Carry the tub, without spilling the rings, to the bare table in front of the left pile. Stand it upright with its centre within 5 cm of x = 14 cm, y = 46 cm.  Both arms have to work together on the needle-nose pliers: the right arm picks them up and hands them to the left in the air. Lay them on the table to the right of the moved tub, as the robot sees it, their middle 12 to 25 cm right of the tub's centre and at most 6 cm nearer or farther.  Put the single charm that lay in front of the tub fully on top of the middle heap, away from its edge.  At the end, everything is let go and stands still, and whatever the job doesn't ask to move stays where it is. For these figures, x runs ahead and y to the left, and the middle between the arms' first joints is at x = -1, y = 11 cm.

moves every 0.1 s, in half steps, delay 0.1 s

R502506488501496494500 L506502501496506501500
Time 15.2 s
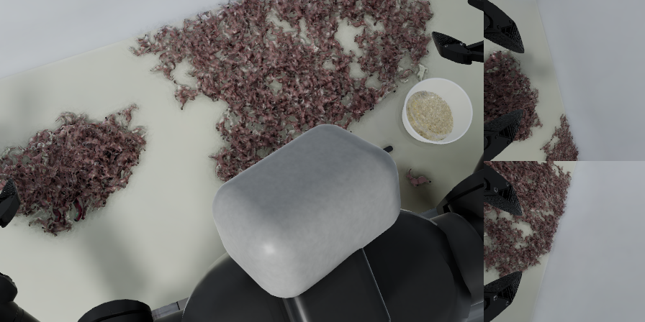C580 R592734363445557561574501567093e592728256 L384738289504559581600499496093e447725195

R502512475502492488500 L514504500492510501500
R507524450501486480488e538486432 L526508500484520502489
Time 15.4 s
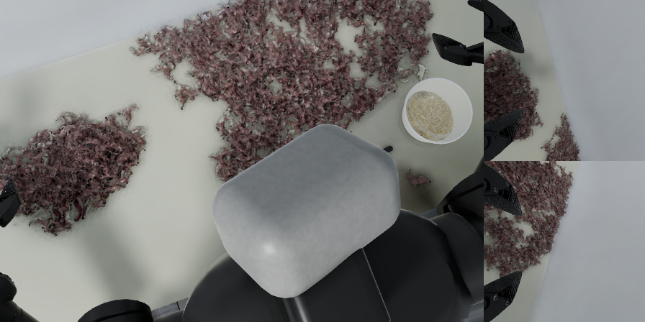C580 R592735361445558560573498568092e593728254 L385738289505560580600499494093e446724194

R510534434502480471488e551476409 L535510501479528505489
R516546415502474461479 L541512502473536506480
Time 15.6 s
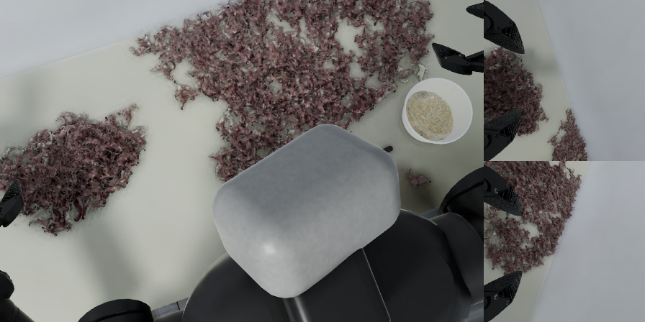C580 R592738355447563557567489574086e597726245 L389738289512566574599500484086e440721192

R514550407502472459484 L549516501471540506485e411444473
R514550403502472459480e539444383 L549514501471542506480e406434480
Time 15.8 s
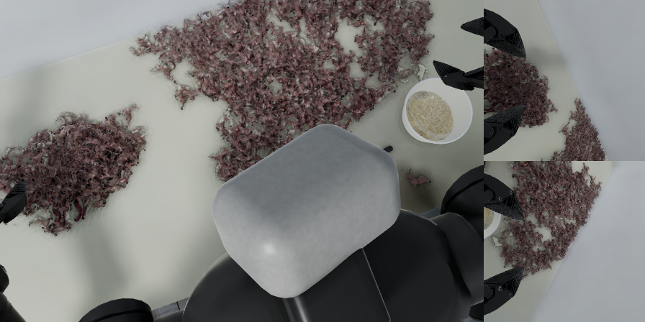C580 R594742346451570553556479580073e600722235 L394739290521573565595499470074e432716190

R516550405502474459486e547428380 L548516497469540507486
R515552399500472458481 L548516499469540507481
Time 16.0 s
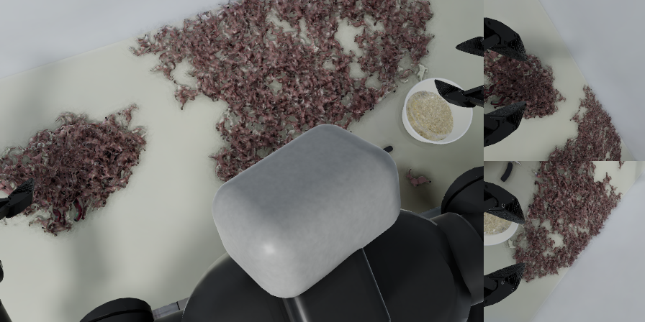C580 R595745340456574551548472583065e602718227 L397740289526578557592498460067e425712189

R513552399500470460486 L549514501469542507487
R512550401502472461481e524404401 L547512501469542507481e412416531
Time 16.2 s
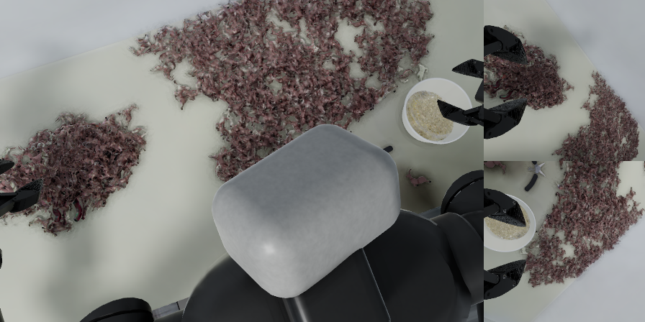C580 R597751328464581547530463588052e606709214 L404742289533585540583494445054e415703191

R514550403502474461487e529390407 L545512501471540506487e415410541
R509544410499474466485 L534512499475532508485
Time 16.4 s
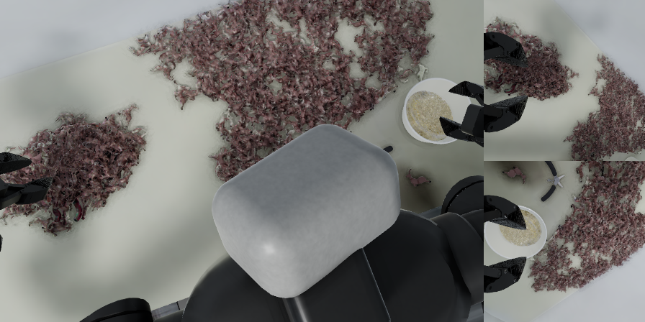C580 R598756320471584546516457589042e607700205 L409743290536589527575489434043e407696195

R507536426498480472490 L528510498479526505490
R505522453499488482492e522434470 L520506499486518502492
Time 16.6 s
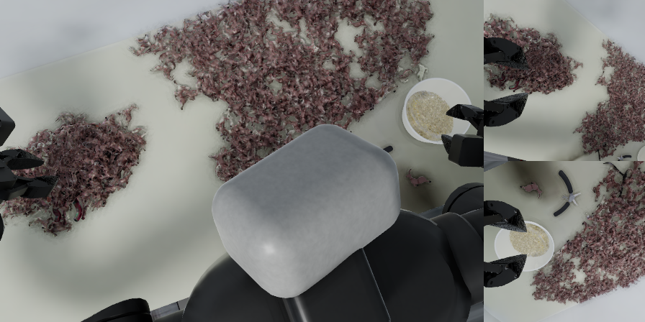C580 R599759314476586544507456590037e608693200 L411744290536591519570487430038e403691198

R500512470499492490500e536436485 L510504501492512503500e475458520
R499508482497494496500 L504502499496506501500e483468509
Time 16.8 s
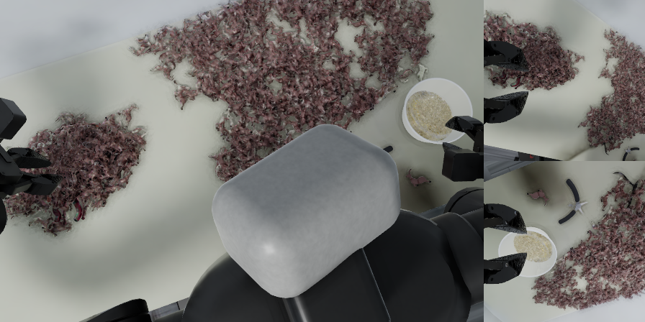C580 R600760310479588544501456590032e610687198 L414745290537592513565484426033e400687201

R497504492 L495500497
hold
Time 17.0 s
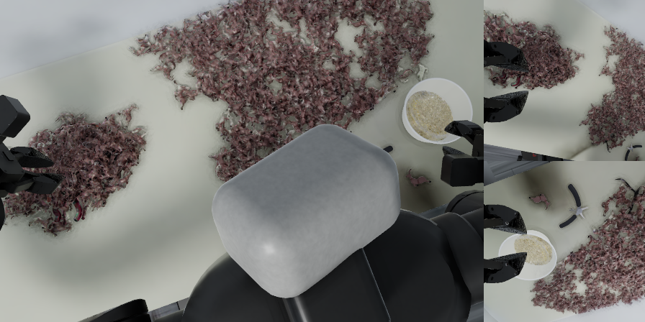C580 R600761309479588543500456590031e612684197 L413744290536592512565484426033e399685202

hold
hold
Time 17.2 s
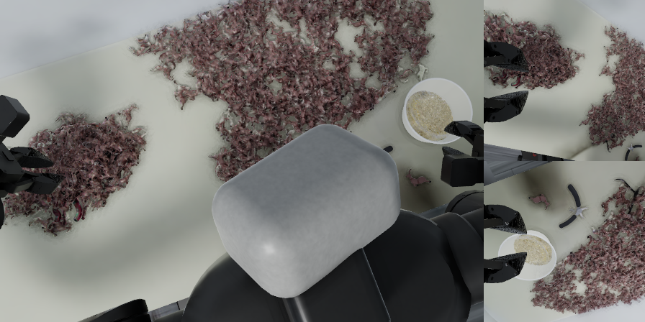C580 R599761309479588543500456590031e612684197 L413744290536592512565484426033e399685202

R504514497
R510526497
R515540494e534476511
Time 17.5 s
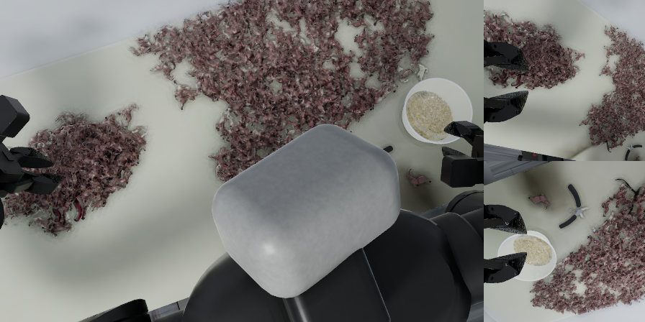C580 R600763309479588543500456590031e613684198 L413745289536592511565484426033e399685202

R516546496e545470518
R512540488
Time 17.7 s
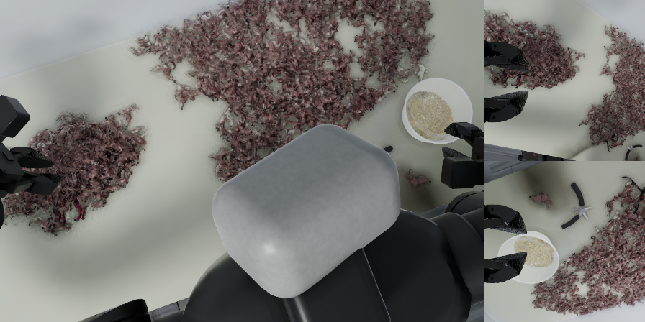C580 R602767309479587544500455589031e616682199 L413745289536592511565484426033e399685202

R507526491
R504510497e522482509
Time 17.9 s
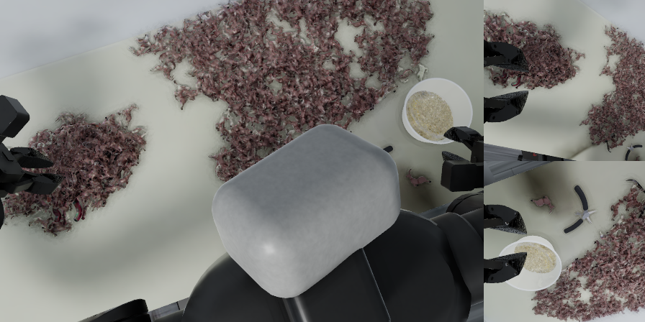C580 R603770308479588543500456590031e618681200 L413745289536592511565484426033e399685202

Re519482507
R499502496
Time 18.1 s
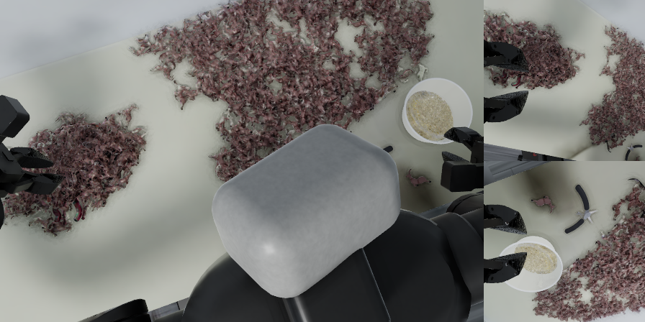C580 R603771308479588543500456590031e620679201 L413745289536592511565484426033e399685202

hold
hold
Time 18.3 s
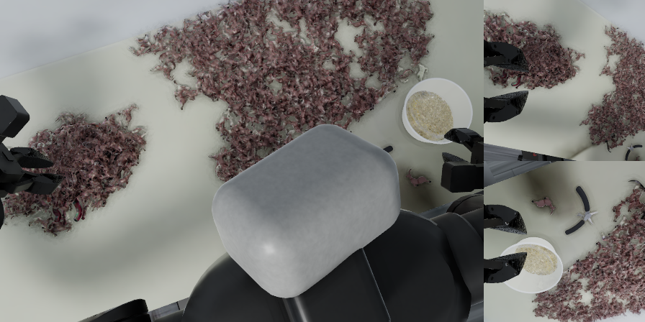C580 R603771308479588543500456590031e620679201 L413745289536592511565484426033e399685202

hold
R497510507
R494522511
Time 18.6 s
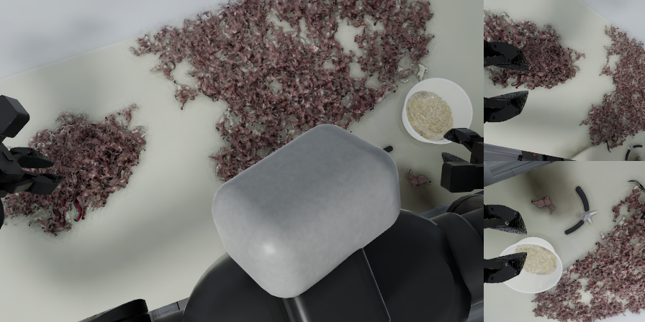C580 R603771308479588543500456590031e621680202 L413745289536592511565484426033e399685202

R492532517
R490536518e527512530
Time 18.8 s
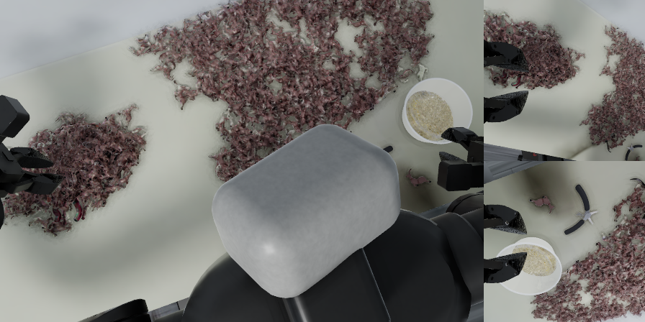C580 R602774309479588543500456590031e622681203 L413745289536592511565484426033e399685202

R492528515e528502528
R493520505
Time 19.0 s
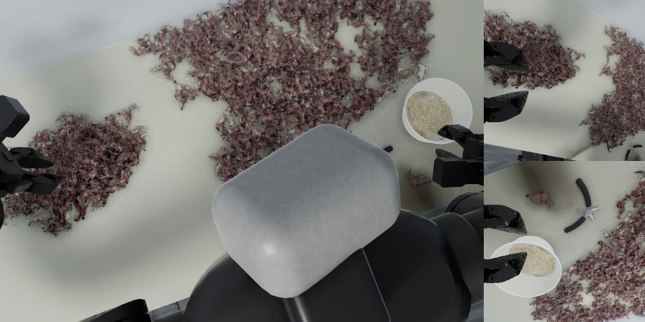C580 R601776311479588543500456590031e623682205 L413745289536592511565484426033e399685202

R498512502500502500468
R501504504500502500468
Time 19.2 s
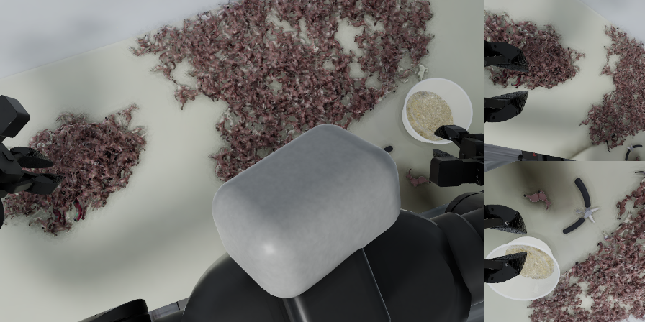C580 R601778312479588543500456590023e625682207 L413745289536592511565484426033e399685202

R500500502500500500476
R500500500500500500492
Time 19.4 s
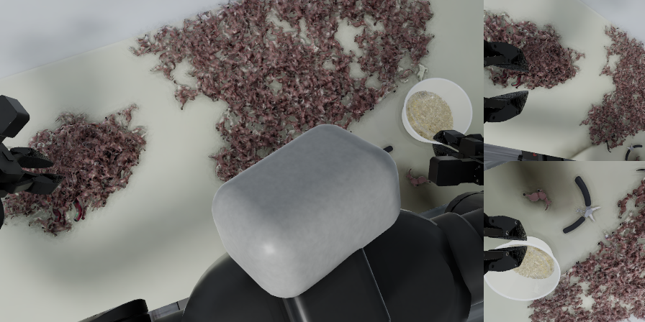C580 R601778312479588543500456590008e624683207 L413745289536592511565484426033e399685202

R500500500500500500492
R500500500500500500492
R500488500
R500474500
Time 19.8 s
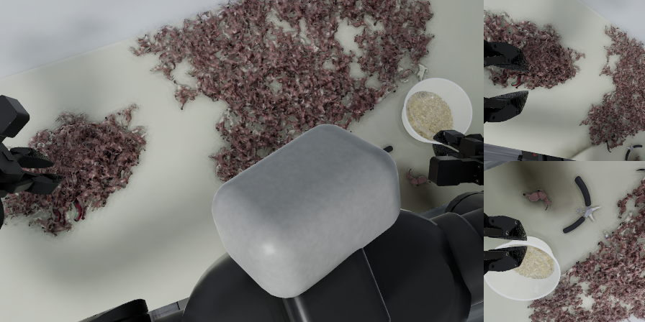C580 R601778311479588543500456590008e624682206 L413745289536592511565484426033e399685202

R500450502e509470495
R501434506e511460492
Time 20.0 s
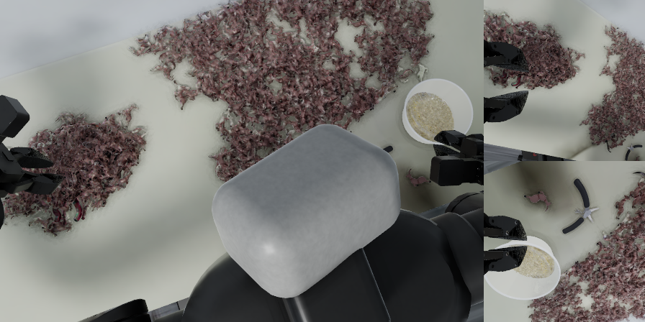C580 R601775311479588542501457590008e625681206 L413745289536592511565484426033e399685202

R501434504
R501438504
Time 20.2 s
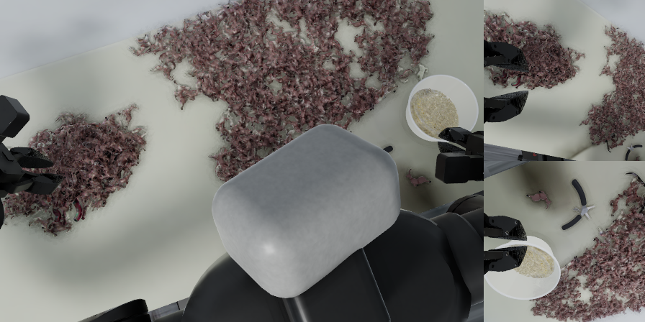C580 R601769311479588542501457590008e625677205 L413745289536592511565484426033e399685202

R503454504
R501468506
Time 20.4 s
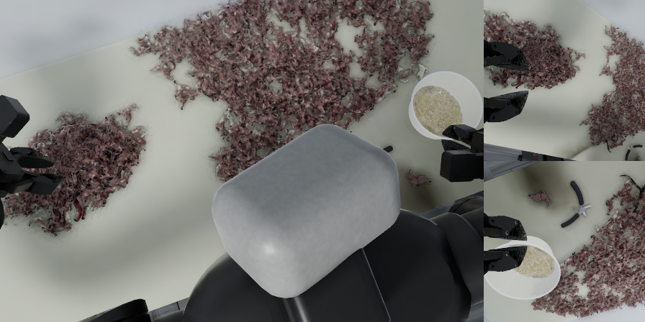C580 R601763311479588543500457590008e625675204 L413745289536592511565484426033e399685202

R501484504e509484503
R500492502e509486505
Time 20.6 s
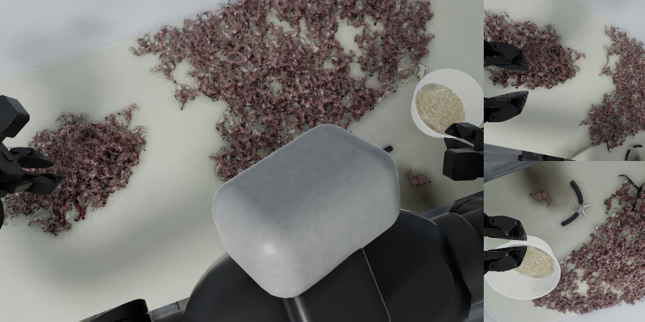C580 R601762311479588543501457590008e626673204 L413745289536592511565484426033e399685202

R500496502
R499494504
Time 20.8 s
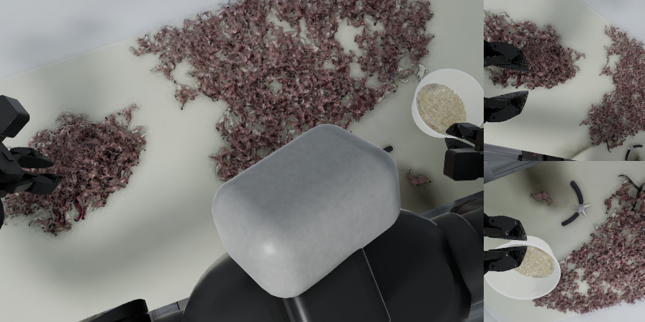C580 R601762311479588542501457590008e626672204 L413745289536592511565484426033e399685202

R497494507
R497494505
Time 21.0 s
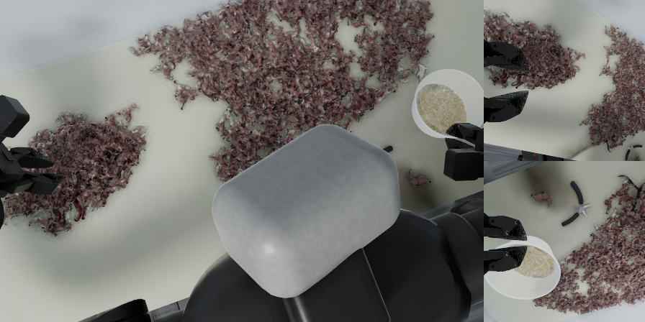C580 R601761311479588542501457590008e626672204 L413745289536592511565484426033e399685202

R498496502
hold
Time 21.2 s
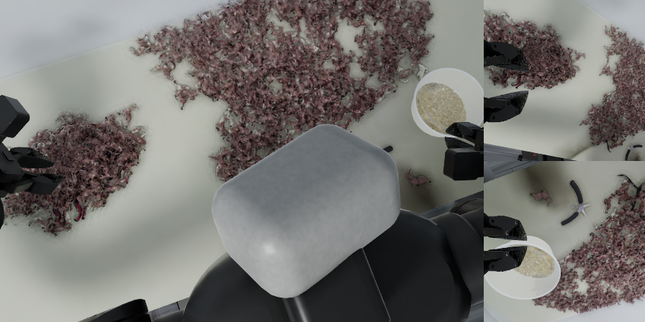C580 R601761311479588543500456590008e626672204 L413745289536592511565484426033e399685202

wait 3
R486500500500496500492 L513500508
R471500498500492500492 L527502516498504500500
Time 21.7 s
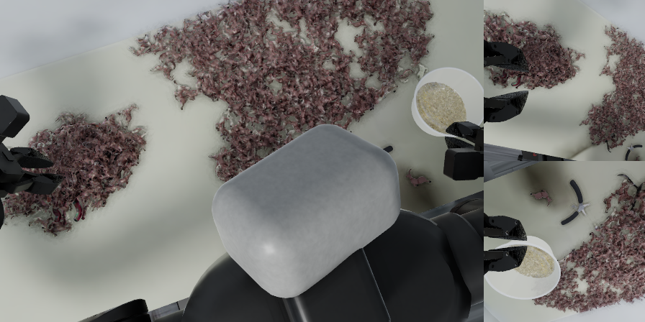C580 R601761312479588543500456590008e626672204 L413745289536592511565483426033e399685202

R445502494500484500492 L551502531496510499500
R430502492500478500492 L570504538493512497500
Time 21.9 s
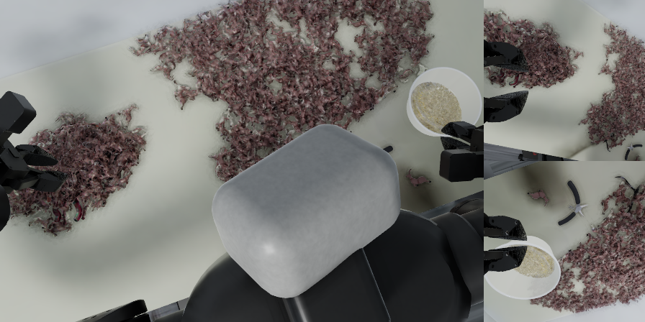C580 R597761311478588543497456590008e627672205 L416745291537593509564482425033e399686205

R403502490498470502492 L590506549493516495500e499514587
R389500490498466502492 L601506556493518495500e505514600
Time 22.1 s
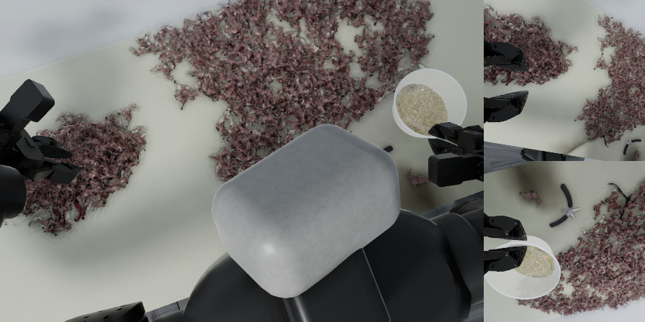C580 R590761311475588540489456589008e629673207 L424746295538592505560479423033e399687213

R377498490500464502492 L604506559491518495500
R375500488500464502492 L606506559491518495500
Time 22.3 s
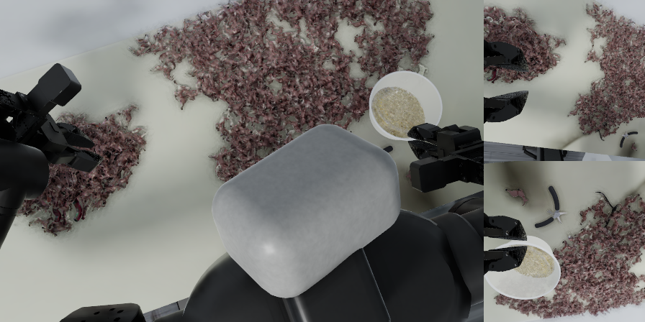C580 R579761310470588537478456587008e632675211 L433746300540592500556476420033e400689222

R373500487501464504492e513562561 L608506561491518495500
R373498489501462504492e506574568 L606506559491518495500e535498612
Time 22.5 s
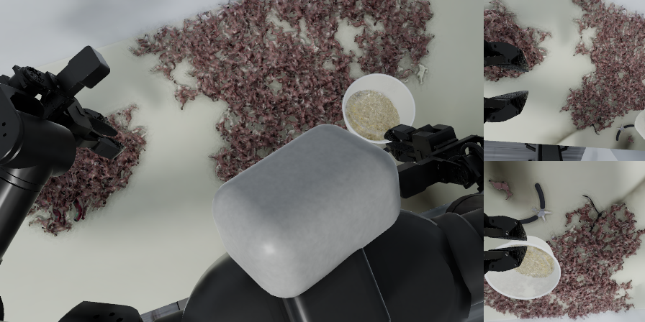C580 R567761308466588533468456584008e634680217 L444747306541591494550472418033e402691233

R373496491500462502492 L606506559493518495500e541490609
R371496491500462502492 L600504560493518497500
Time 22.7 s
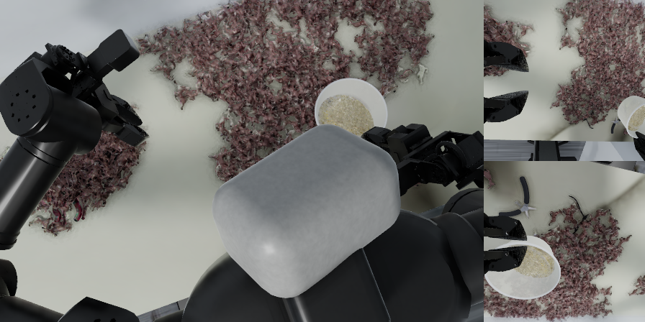C580 R556762307462588527457457579008e634687224 L454748311543590489545468416033e406691244

R371494491501462504492 L604506559491518495500
R373498491503464504492 L604506557491518495500
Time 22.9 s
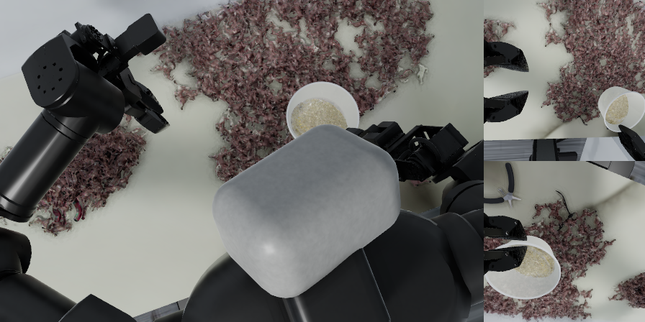C580 R543761305458588522447457573008e634695233 L464749317544588484539465415033e412691254

R382498493502466502492e443590577 L602506558491518495500e573478596
R385498491500466502492 L599506556491518497500e578470591
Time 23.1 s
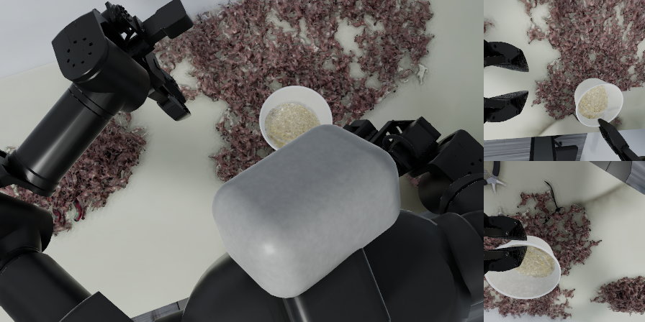C580 R529762304455588515437457564008e628706244 L477750323545586476531460414033e421690266

R407496498503472504492 L576504549494514499500
R425496499502478502492 L566502537496510499500
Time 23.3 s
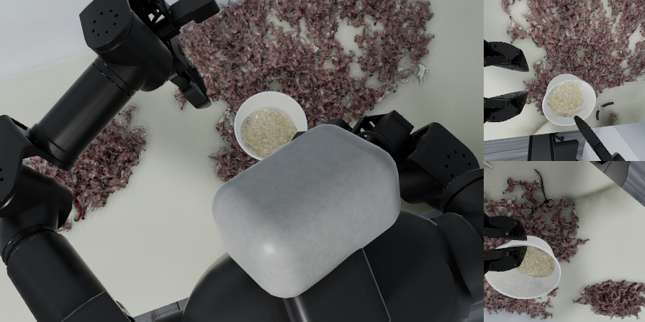C580 R521761303453588511432456559008e623711248 L484750327544586473527458413033e426688272

R451500497500486500492 L542502524498506498500
R464498499500490502492 L529500516e522474527
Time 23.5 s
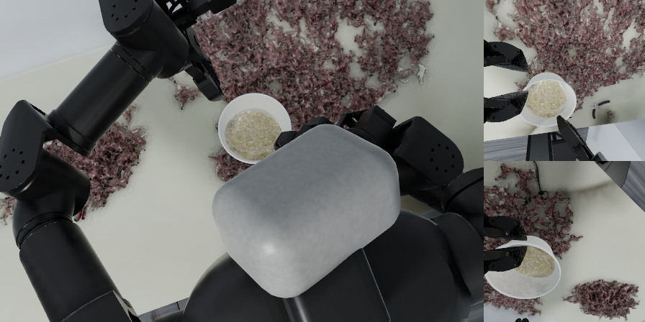C580 R514761303452587508428455553008e619716253 L490750331544585470523457413033e432686277

R484500500 L511500508e506476515
R494500499 L499496506
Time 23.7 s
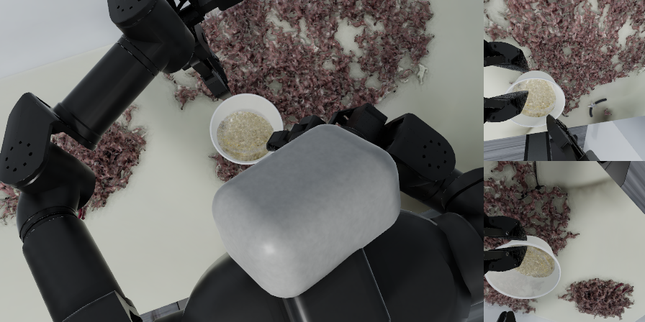C580 R512761303451587508428455552008e617717255 L491751332544584469523456413033e433685278

L502498502
hold
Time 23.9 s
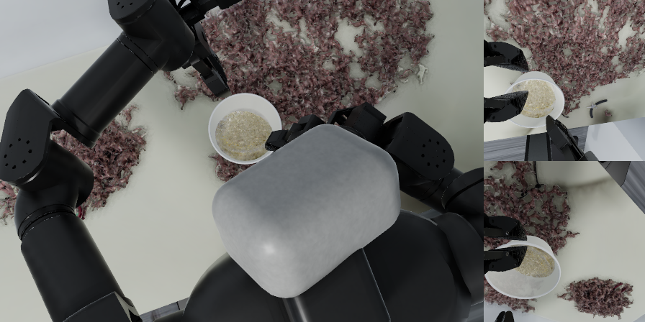C580 R512761303451587507427455552008e617717255 L491751332544584469523456413033e433684279

hold
hold
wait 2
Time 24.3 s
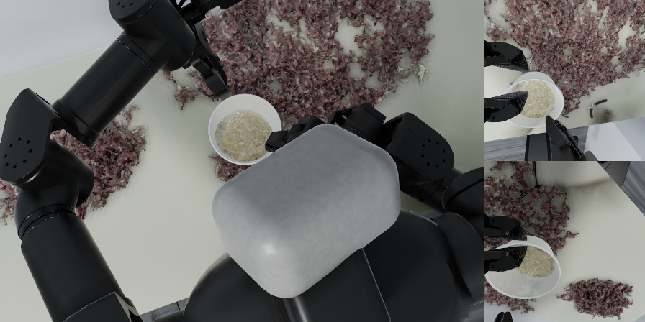C580 R512761303451587507427455552008e617717255 L491750332544585469523456413033e433684279

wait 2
L510518497498500500500
L519534491496500499500
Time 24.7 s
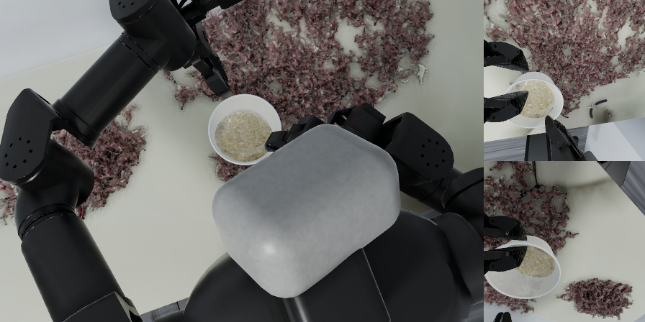C580 R512761303451587507427455552008e617717255 L492751332544585470523457413033e434685279

L528552484493500497500
L532560481493500497500
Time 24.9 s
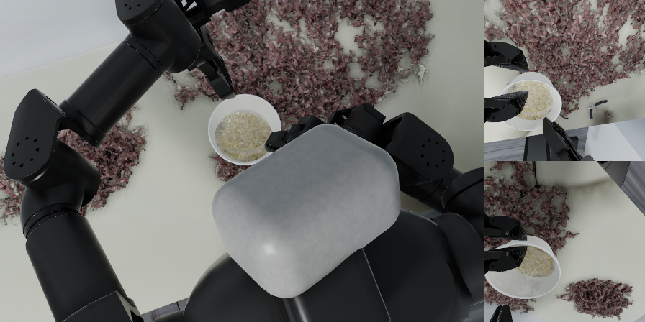C580 R512761303451587507427455552008e617717255 L495756331544584468523455413033e436687279

L526548484e516514500
L516532487e506504501
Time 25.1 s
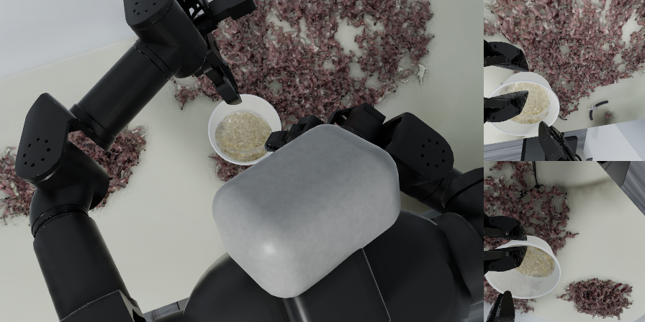C580 R512761303451587507427455552008e617717255 L497760330545583467522454414033e438688279

L501514496500500500468
L500504498500500498468
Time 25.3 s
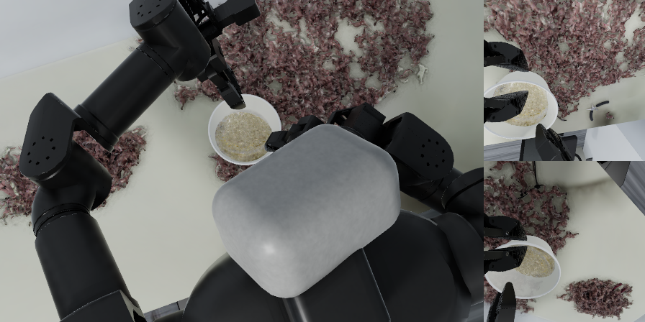C580 R512761303451587507427455552008e617717255 L498762329545583467522454414028e439689279

L500500498498500498477
L501500496498500498491
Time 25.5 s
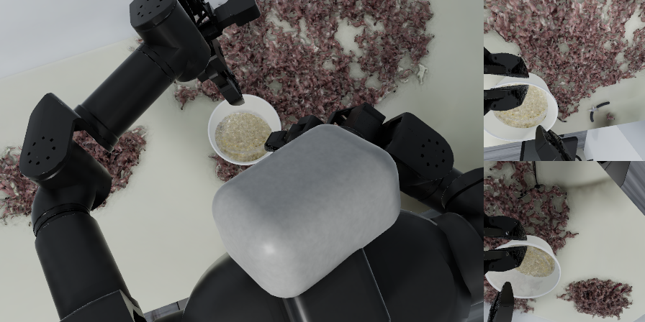C580 R511761303451587507427455552009e617717255 L498763329545583467522454414010e439689279

L501498496498500498491
L501498496498500498491
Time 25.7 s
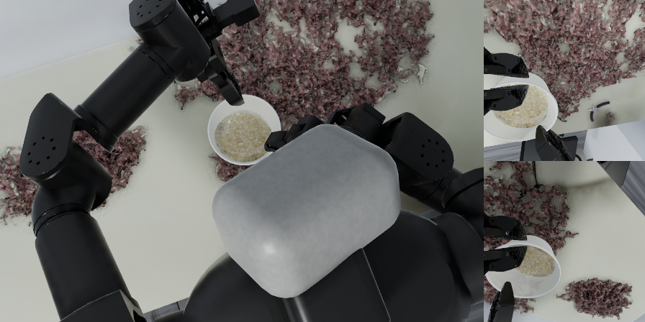C580 R511761303451587507427455552009e617717255 L498763329545583467522454414010e439689279

L501498496
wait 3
R502502502500500498523
R502502502500500498523
R500502502500502500520
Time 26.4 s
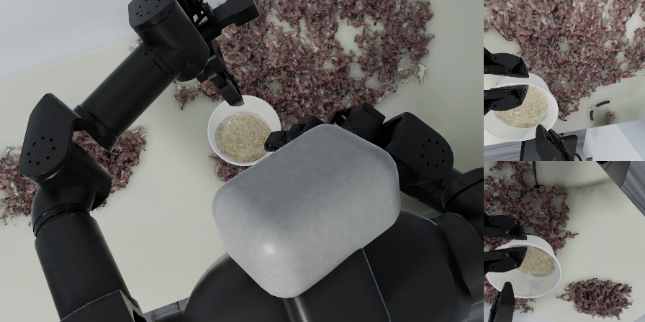C580 R512761303451587507427455552016e617717255 L498763328545582466522453415010e439689279

R500502498500502500508 L497502507502500502492
R499502496 L497502507502500502493
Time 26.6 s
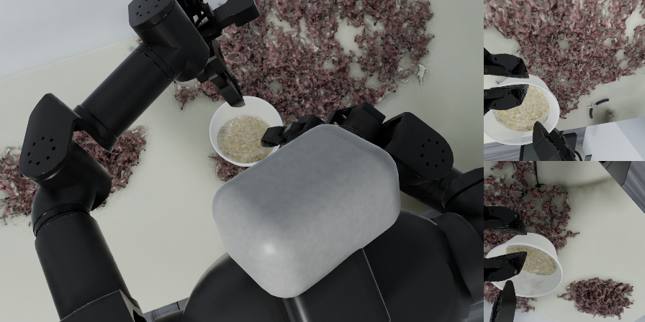C580 R512761303452587508427455552030e616717255 L498762328546582466522452415008e439689279

R499500496 L499502504502500502493
hold
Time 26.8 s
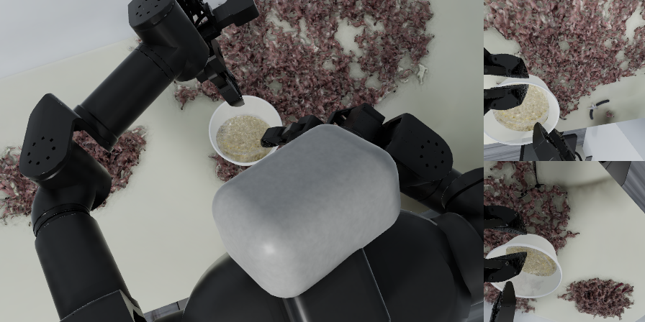C580 R512761303452587508427455552030e616717255 L498763328545583466522453415008e439689279

hold
R510484499
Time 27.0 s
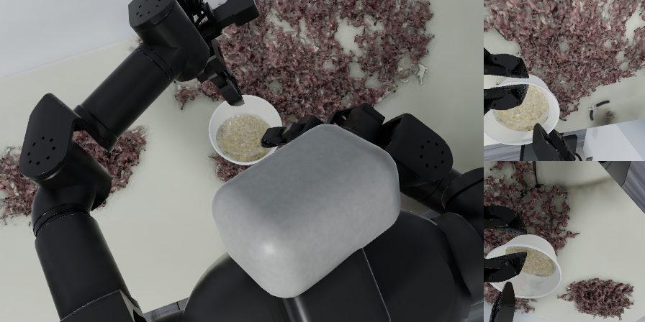C580 R512761303452587508427455552030e617717255 L498763329545583466522453414008e439689279

R518468497
R546452499496500501500
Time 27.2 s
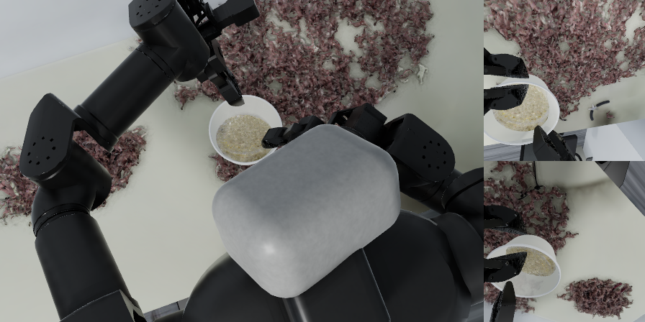C580 R512759302452587507427455552030e618716255 L498763328545583466522453414008e439689279

R569446502494502499500
R602486517485510494500 L490500489500498500493
